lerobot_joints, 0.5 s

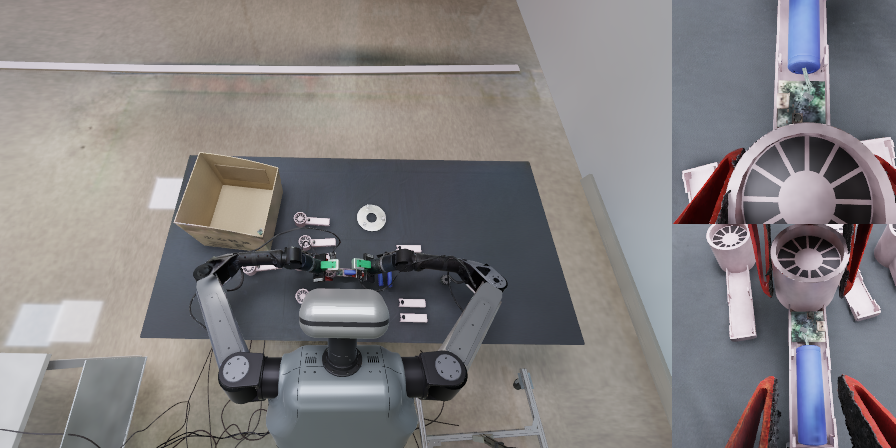R joints 18 134 -54 -15 -41 -13, 341 -68 126, 0 72 -70, 100 -1 -1, 33. L joints -18 146 -61 22 53 6, 350 32 90, -1 -57 -82, -100 2 0, 58. Camera 73 28 1246, 39 -2 -92, -1 -100 2
{"right_j1.pos": 18.2, "right_j2.pos": 133.8, "right_j3.pos": -54.3, "right_j4.pos": -14.8, "right_j5.pos": -41.0, "right_j6.pos": -12.6, "right_grip.pos": 34, "left_j1.pos": -17.7, "left_j2.pos": 145.8, "left_j3.pos": -60.9, "left_j4.pos": 21.6, "left_j5.pos": 53.3, "left_j6.pos": 6.4, "left_grip.pos": 59}

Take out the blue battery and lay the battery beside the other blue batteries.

{"right_j1.pos": 16.0, "right_j2.pos": 135.2, "right_j3.pos": -57.2, "right_j4.pos": -16.3, "right_j5.pos": -40.5, "right_j6.pos": -14.0, "right_grip.pos": 33, "left_j1.pos": -17.7, "left_j2.pos": 145.8, "left_j3.pos": -60.7, "left_j4.pos": 21.4, "left_j5.pos": 53.2, "left_j6.pos": 6.6, "left_grip.pos": 17}
